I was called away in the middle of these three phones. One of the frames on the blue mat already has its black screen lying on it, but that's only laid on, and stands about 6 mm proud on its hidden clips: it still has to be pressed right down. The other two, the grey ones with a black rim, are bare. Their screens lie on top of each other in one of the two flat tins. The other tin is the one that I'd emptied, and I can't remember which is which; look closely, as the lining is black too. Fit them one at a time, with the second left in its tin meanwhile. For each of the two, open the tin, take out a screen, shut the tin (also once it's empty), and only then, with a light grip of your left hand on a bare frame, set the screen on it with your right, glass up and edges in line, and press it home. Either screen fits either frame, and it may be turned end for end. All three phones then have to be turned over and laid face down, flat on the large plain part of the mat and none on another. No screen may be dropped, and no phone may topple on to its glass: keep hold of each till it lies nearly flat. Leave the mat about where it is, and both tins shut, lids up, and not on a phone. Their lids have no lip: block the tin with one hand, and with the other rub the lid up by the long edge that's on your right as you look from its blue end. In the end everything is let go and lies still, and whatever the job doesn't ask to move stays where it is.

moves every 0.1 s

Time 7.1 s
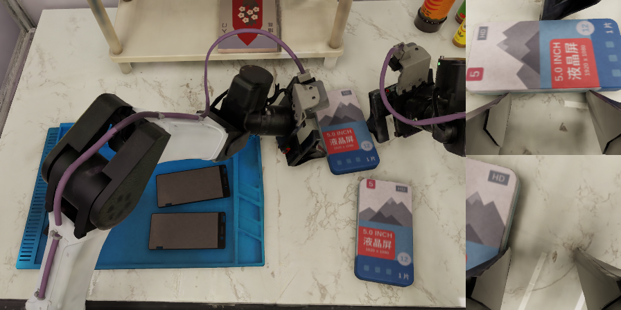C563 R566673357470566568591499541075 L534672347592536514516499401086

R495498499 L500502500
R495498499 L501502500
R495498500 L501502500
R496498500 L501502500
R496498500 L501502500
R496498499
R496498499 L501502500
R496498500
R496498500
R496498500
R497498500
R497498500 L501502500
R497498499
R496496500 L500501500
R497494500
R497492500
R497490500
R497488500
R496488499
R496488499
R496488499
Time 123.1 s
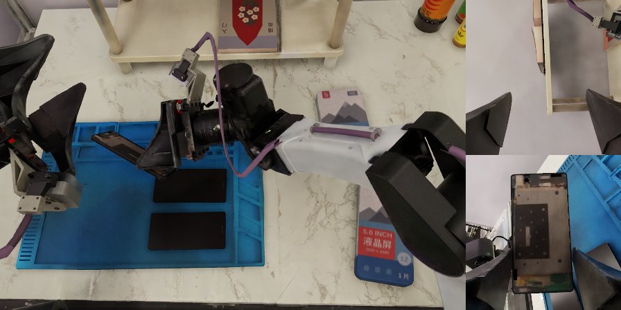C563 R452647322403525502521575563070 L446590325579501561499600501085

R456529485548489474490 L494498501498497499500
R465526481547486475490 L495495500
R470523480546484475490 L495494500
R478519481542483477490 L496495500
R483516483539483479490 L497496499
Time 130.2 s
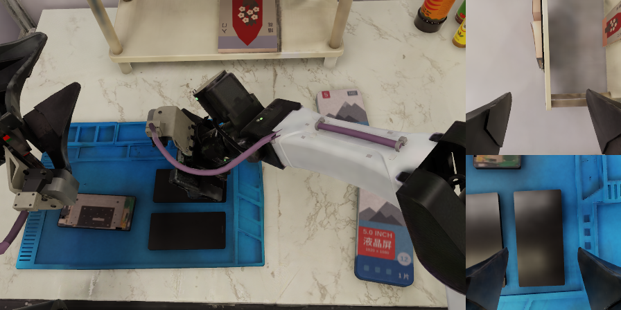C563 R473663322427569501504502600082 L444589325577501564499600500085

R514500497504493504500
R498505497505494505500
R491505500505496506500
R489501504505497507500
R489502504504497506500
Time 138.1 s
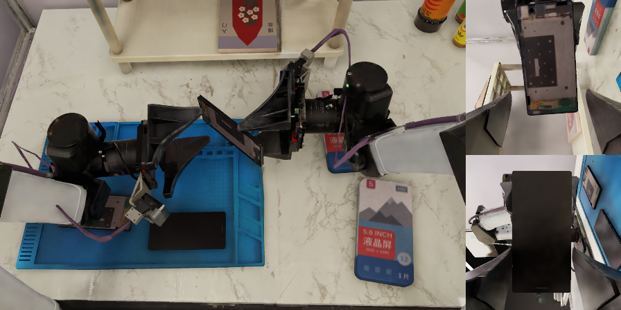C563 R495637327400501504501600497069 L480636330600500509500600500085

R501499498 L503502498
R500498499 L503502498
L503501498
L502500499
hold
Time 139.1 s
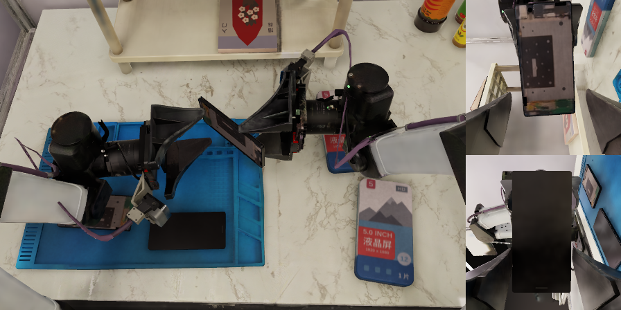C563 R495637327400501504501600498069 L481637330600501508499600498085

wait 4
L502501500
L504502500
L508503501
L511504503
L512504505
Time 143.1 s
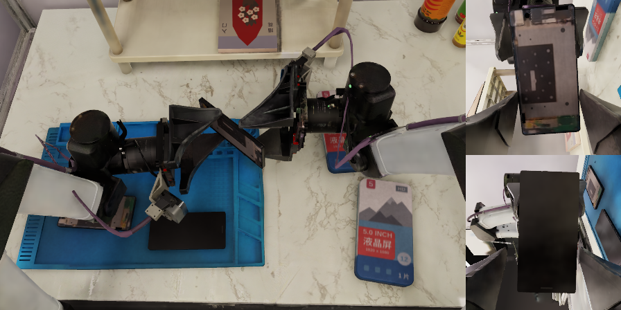C563 R496636327400500505500600498086 L487638331600501508499600498070

R527503517499505499500
R537505523506508496500 L500501502498499501490
R542506525512510493500 L499503505496498501490
R542509521522510486500 L498508513489495503490
R541509516529510481500 L496511521483493504490
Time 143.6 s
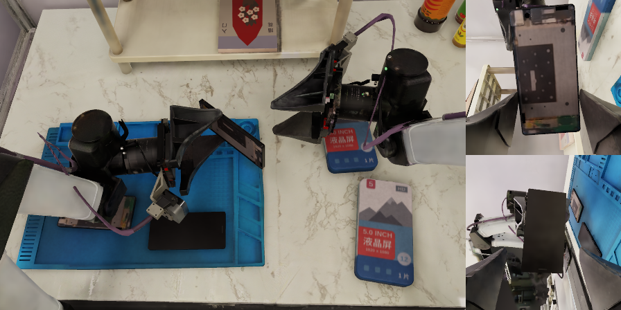C563 R510637337402505519507599510086 L487641332599503510497600492070

R540513506534506475500 L493517529474490507490
R540519499536504470500 L490518536468487509490
R532527489537498467500 L484521534462484511490
R524530482537493464500 L480525529458483513490
R507532474537486464500 L473529518454481515490
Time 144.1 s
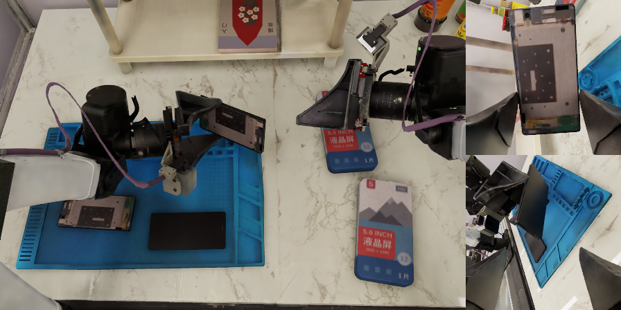C563 R522640336408526530538578550086 L485649342596521519490588454070

R495533469536481465500 L469529509453481516490
R484530463535475467500 L465525495452481517490
R479529460534471468500 L463520485452482517490
R484527459532469470500 L460512473453483518490
R489525460531469471500 L459506463453484518490
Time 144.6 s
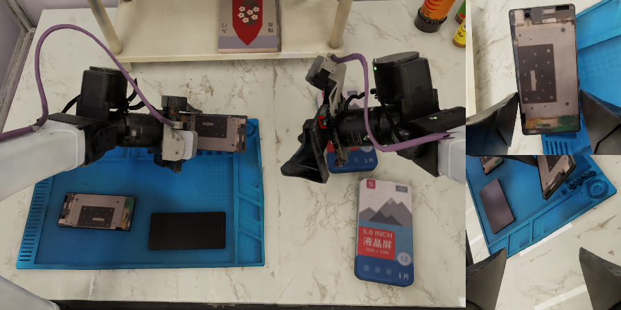C563 R515648323414548518537533587086 L474658340583552519489549414070

R495521465527471475500 L460499455456485518490
R498517470524473479500 L462494450459487517490
R502513477517479484500 L470497451465489514490
R503511482512484487500 L476501455470491512490
R504508487506490491500 L487509469479493508490
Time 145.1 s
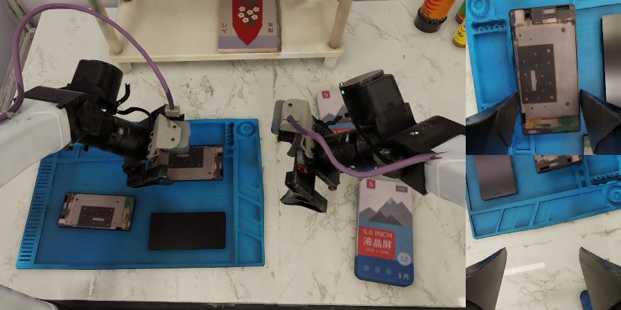C563 R513652315421561511517504598086 L464660326570572503495510401070

R503505490503493494500 L496514483488495504490
R502503492501496497500 L502516493494497501490
R501502493500496498500 L504521496496498499490
R501501493499497498500 L505522497497499499490
R500502492499497498500 L504520499
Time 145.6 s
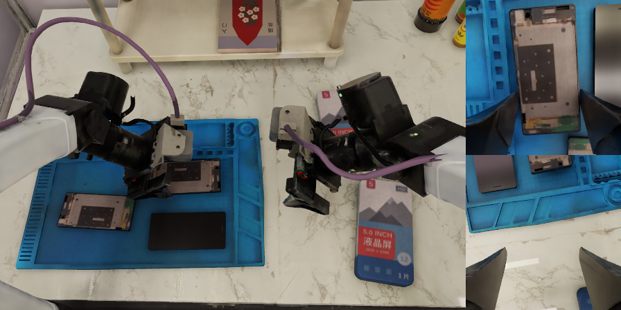C563 R513653314423563510514500599086 L462667322565576500499500400070

R500501493499497499500 L504515501
R500500495 L503512501
R500499498 L503509501
L503507499
L503505499498501498490
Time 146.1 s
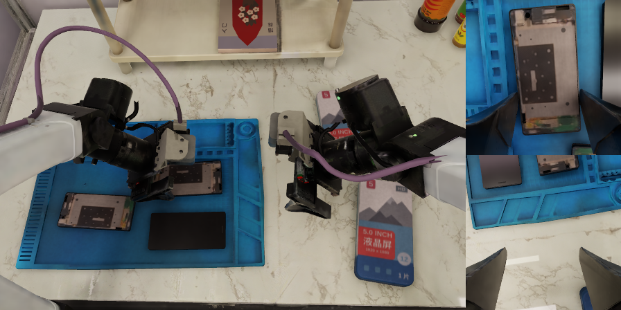C563 R514653313424565509512500599086 L463670323565576501500501400070

L503503498498501498490
L503503497498501498490
L503502497498501498490
L503501498498501498490
L503501497498500498490
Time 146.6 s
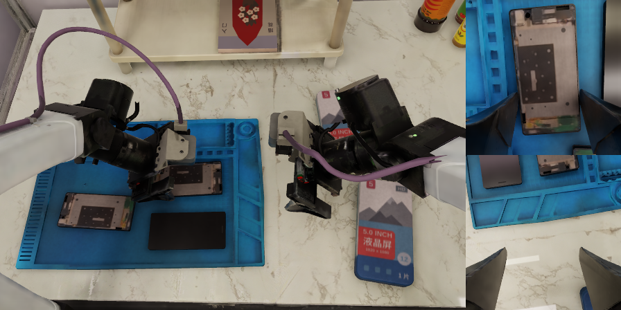C563 R514653313424565508511501599086 L463671323565576500500500400070

L503500498
L503499498
L503498498
L502498498
L502499499
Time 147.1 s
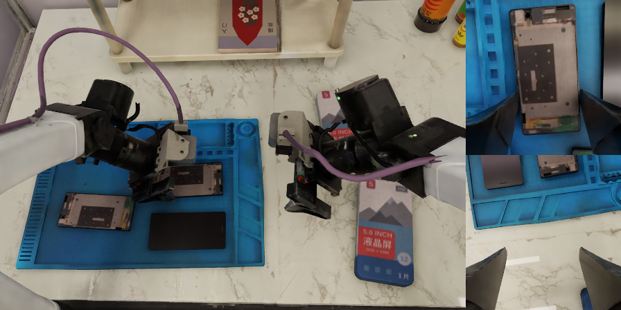C563 R513653312424564508511501599086 L463671323566575500500500400070

hold
hold
hold
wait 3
L499501500
L499503499499500500490
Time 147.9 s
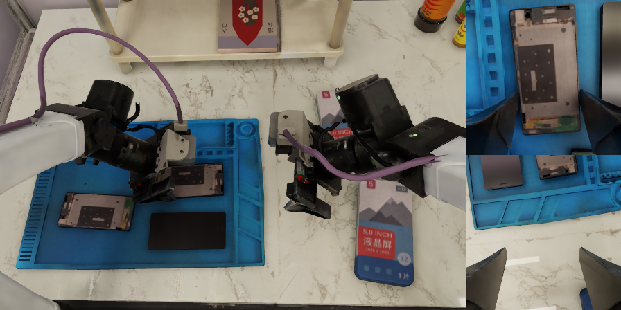C563 R513653313424564508511501599086 L463671322567574499500499400070

L499503499499500500514
L499503499499500500511
L499502500499500500510
L499502500
L499502500
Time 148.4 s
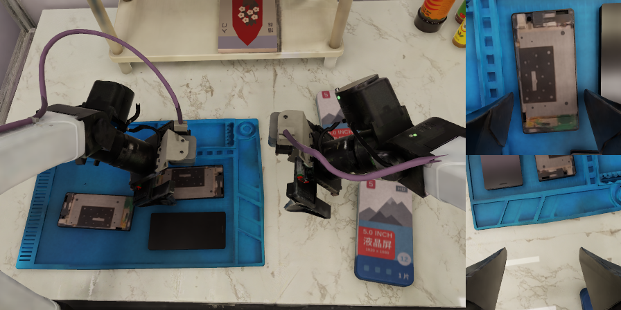C563 R513653313424564508511501599086 L464672322567574499500498400081

L498502500
L498501500
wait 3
L499498501501500501500
L500496501
L500490503504500500500
L500484504506500499500
R495501499 L499473508510500498500
R490502498499499499500 L498462510514499498500
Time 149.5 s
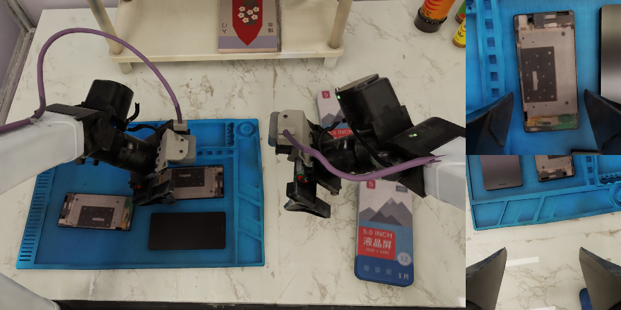C563 R513653313423564508511500599086 L464670323568574500500501400081

R477503495499498498500 L484458515512494497505
R466505492499497497500 L470459519509489496505
R451511487498496496500 L449464521502482496500
R443516483498497495500 L437464523499478495500
R439517479498498495500 L432460519499476493500
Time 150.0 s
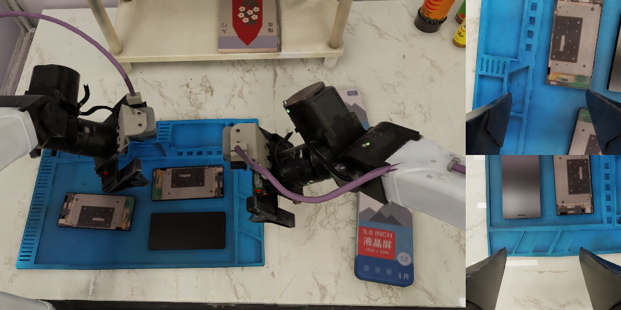C563 R495652306423564499499500600086 L447659330568571518522504403085

R439516477499499495500 L431458512499476492500
R447518480500501497500 L440461503500480492500
R453521485501503498500 L450463499501483493500
R467528495502505499500 L468468497502489495500
R476531503503506500500 L480473497503493496500
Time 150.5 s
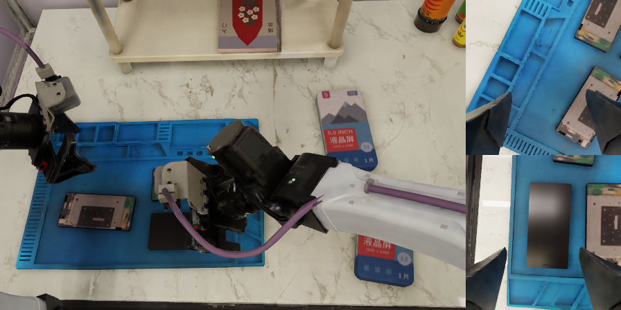C563 R475658296424565494493501600086 L425651331566567534549496413085

R486529509503506501500 L492477499504498498500
R493527509503505500500 L497480501505500499500
R499526505501504499500 L498482503506501501500
R503527501500504497500 L498483504506501501500
R506527499499503496500 L498483504507501502500
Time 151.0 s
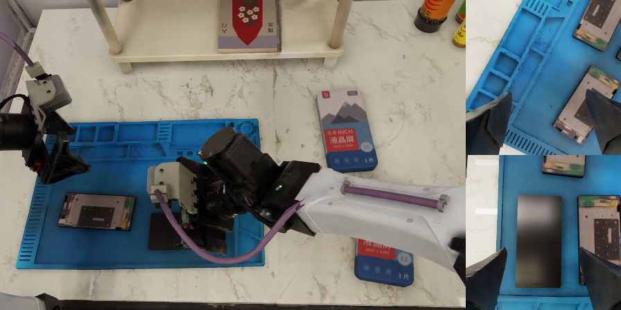C563 R471661299421561499496497600086 L424650330567566535551494414085

R507526498499503495500 L498483504507501502500
R508524498499503495500 L498485504506501501500
R508523497498503495500 L498490503504501501500
R509523497498503495500 L499497501
R509523497498503494500 L500502499
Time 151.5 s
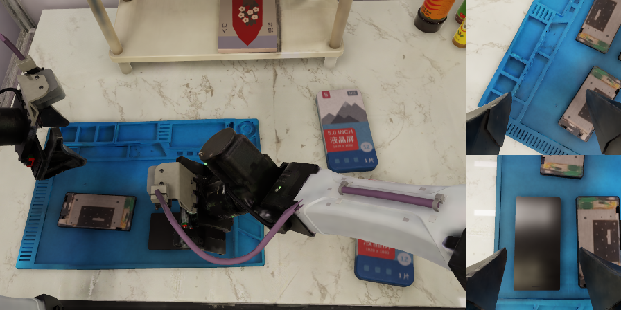C563 R470661300420561499496496600086 L423645332566564538550500413085

R509523496498503494500 L501503499
R508521496498502494500 L500503499
R505513498499501496500 L500503500
R502504500 L500502500
L500502500
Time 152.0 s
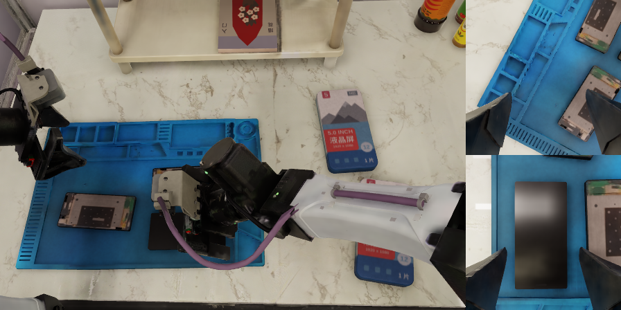C563 R472668299424565500498498600086 L423645331567564538550499413085

L500502500
L500502500
L500502500
L500502500
R500500500 L500502500
R501502500 L500502500
R501506500499500499500 L500502500
R501509500 L500502500
R502512499498500498500
R502515499498500497500
R502513499498500498500
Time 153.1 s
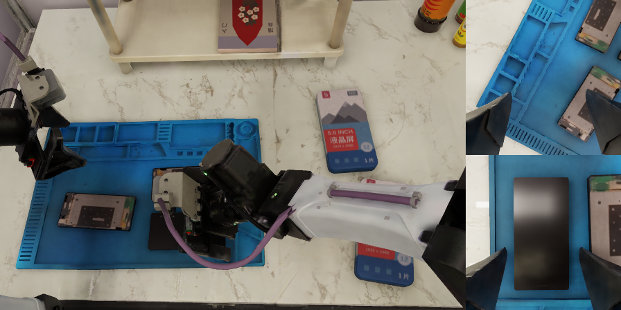C563 R473670298425566499498499600086 L423645331567564537550499413085

R501511500
R501507500
R500505500
R500504500
R500503501
R500503501
R500503501
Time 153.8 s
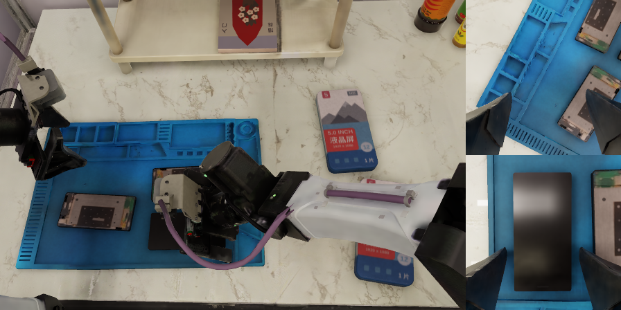C563 R473671298426567499498500600086 L423645331567564537550499413085

R500503500
R500502500
hold
hold
hold
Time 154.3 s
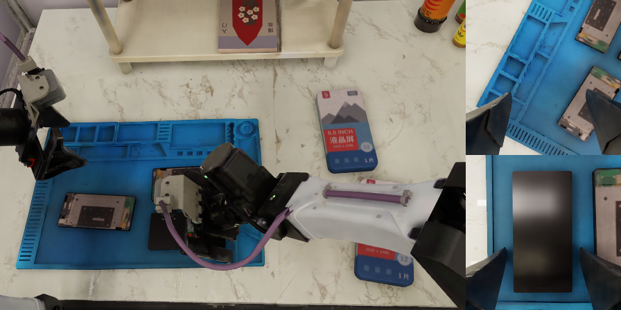C563 R473672298426567499498500600086 L423645331567564537550499413085

R499500500500499500469
R499500499499499500469
R499500499500499500478
R499499499499499500487
R499499499499499500487
R500499500500499500487
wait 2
R499497499
R499495499
R498488500501500502490 L501502503503501500500
R497482501502500503490 L502504506505502501500
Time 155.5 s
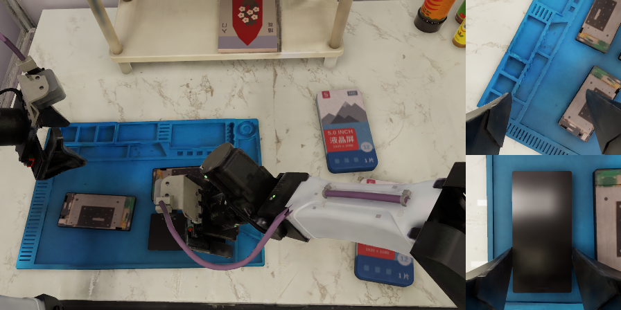C563 R473672298426567498498500600069 L423645332567564538550499413085

R501471502503500504490 L506508514512504502500
R506460502503500505490 L510513519518506502500
R510451505499503507490 L517514527528511504500
R512444509496507510490 L524509535537515505500
R509451518488514514490 L530499538546518506500
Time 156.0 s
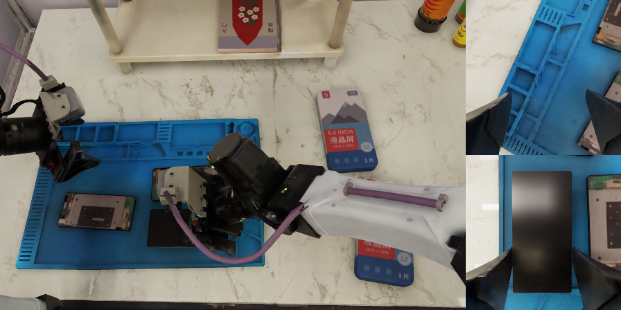C563 R475663298423563497499503600069 L427655337567559544543517411085

R505462522481519515490 L533489538553520506500
R500471524472523518490 L536478531557521507500
R496472526468524521490 L538468525559522507500
R496471528464524524490 L541459513560522507500
R499473529461523524490 L543454503561523507500
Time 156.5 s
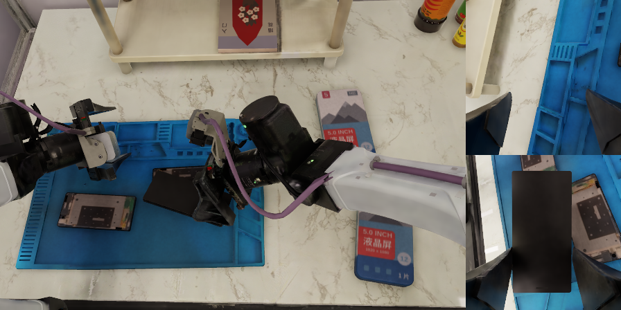C563 R476655308412547502522539589069 L440657342576538554522563425085

R504472529458521525490 L543450489560523506500
R508468529457519526490 L543446479560523506500
R514463528457516526490 L540445469558522505500
R520460527456513526490 L539444462556521505500
R527459524456509525490 L540449463549522503500
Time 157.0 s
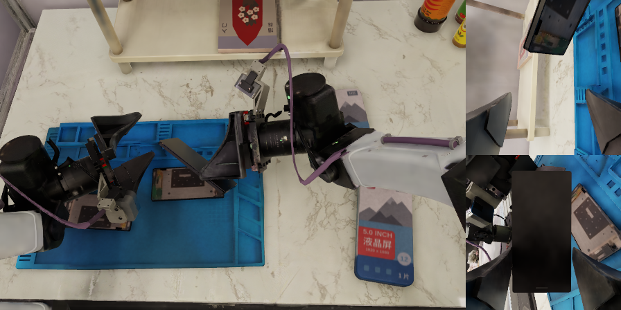C563 R482648320403524505524584549069 L455648333588512547505594466085

R533460522457507525490 L543454467543524502500
R534464516461503521490 L544464480532525501500
R533469511466501518490 L543479488521524500500
R525473505475499513490 L539486497514522500500
R519478502483499510490 L535486504512519499500
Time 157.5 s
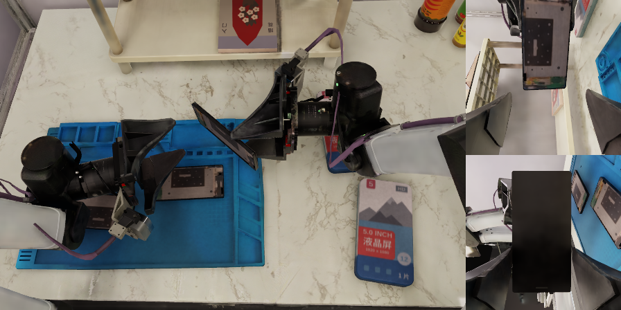C563 R493640327400505504505600505069 L471640327598502521500600491085

R511484500490500506490 L530488504509515499500
R507490500495501504490 L526491503507512499500
R505494501498502502490 L521492502505507500500
R504497502500503501490 L516492503505504500500
R504498503501503501490 L511493503504501500500
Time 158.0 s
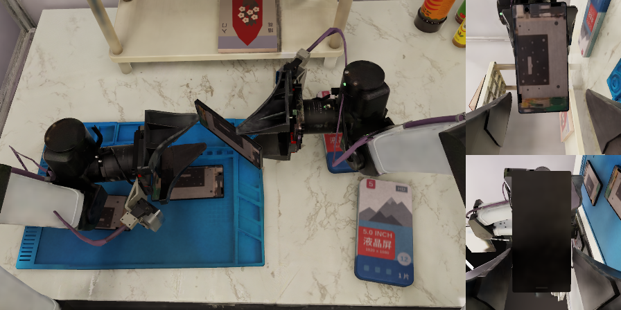C563 R494637326400502501502600499069 L479638328600501508500600496085

R504498504501504501490 L507495504
R503498504501504501490 L505496505
R502498504501503501490 L503497505
R501497504 L503497505
R500497503 L502497505
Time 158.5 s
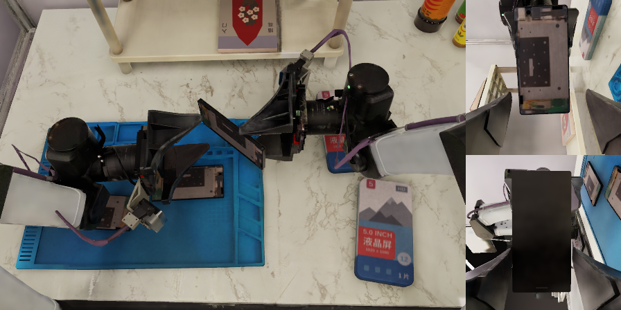C563 R496637326400501502501600499069 L480638328600501507500600497085

R500498502 L502497506
R499499502 L502497505
L501498504
hold
hold
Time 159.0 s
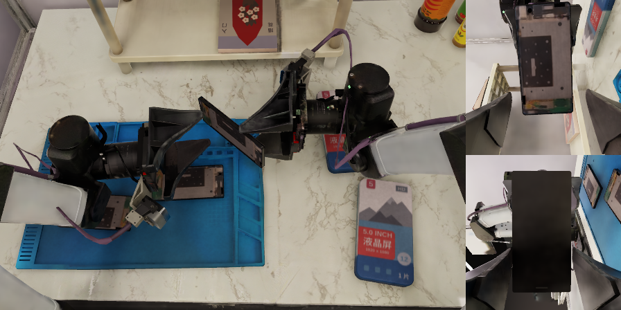C563 R495637327400501504501600499069 L481637329600501508500600499085

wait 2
L503500500
L505500501
L509500502
L512500504
L513500505
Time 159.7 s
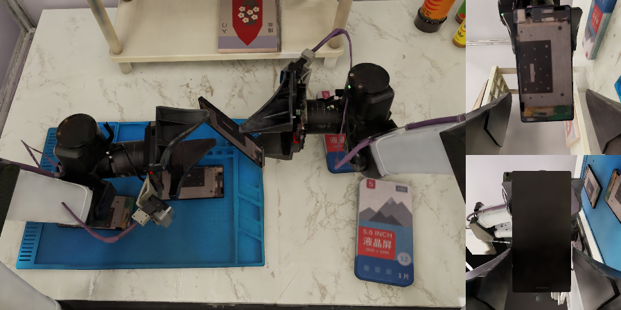C563 R495637327400501504501600499069 L484637329600501507499600499085

L513499505
L510500505
L507500504
L504500503
L501500502
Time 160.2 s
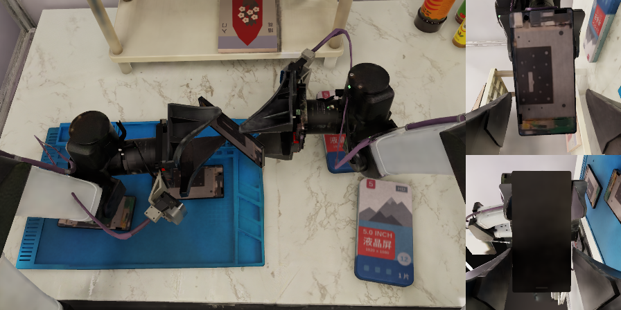C563 R495637327400501504501600499069 L487638331600501508499600499085

hold
hold
hold
L500499501500500500470
L500499501500500500470
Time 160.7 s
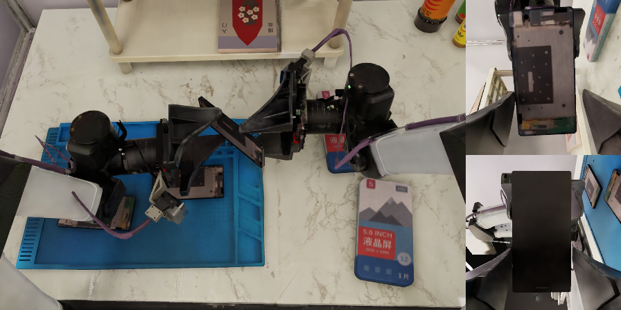C563 R495637327400501504501600499069 L488637331600501508499600500074

L500499500500500500478
L499501499499500500486
L499501499499500500486
L499501499499500500486
L500501500
L500501500
R500499500501500500518
R500499500501500500518
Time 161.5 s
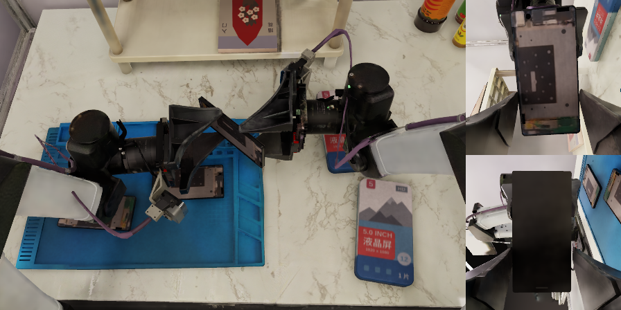C563 R495637327400501504501600498077 L488637331600501508499600500070

R500499500501500500516
hold
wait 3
R504501501
R507501503500501500500
R517501510500503500500
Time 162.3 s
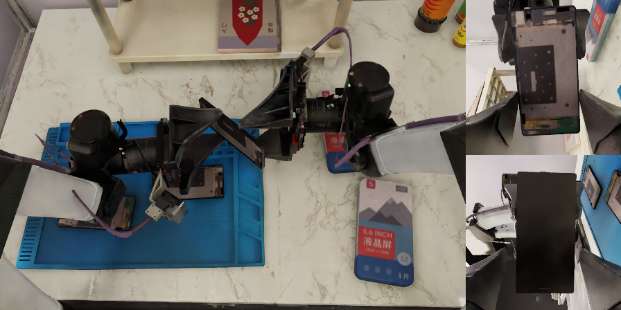C563 R496636327400501504501600499086 L488638331600501508499600498070

R527501517500505500500
R539502524506509496500 L499500501498499500490
R545504526512510493500 L499502503495499501490
R544506521522511487500 L498506506488496503490
R542506516529510482500 L496510510481494504490
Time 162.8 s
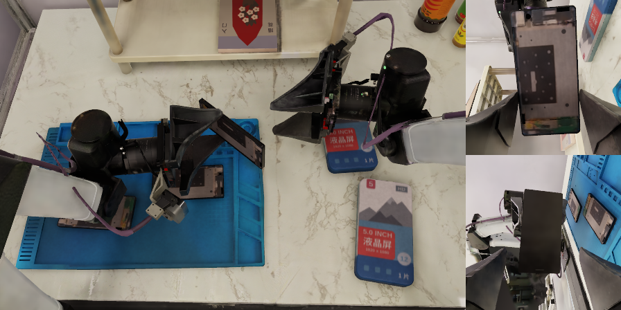C563 R509637337402504517506600507086 L487639331600502509498600495070

R541511505534507476500 L493514512472491507490
R541517498535504471500 L491514513466488509490
R534525489536499467500 L486518507461486511490
R526530481536494465500 L482524501456485513490
R508533472535487465500 L477530488452484516490
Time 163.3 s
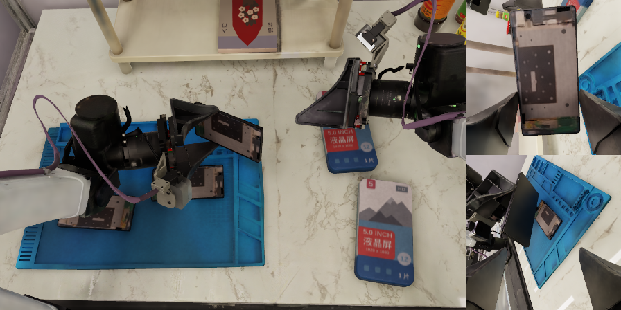C563 R522639337408526530538576552086 L484645335596520519491588454070

R496534467534482465500 L474532479450484517490
R485533461533476467500 L469529465450484518490
R481532457532472468500 L466527455450484519490
R485528458530471471500 L462522443451484520490
R490526459529470472500 L459517436452485521490
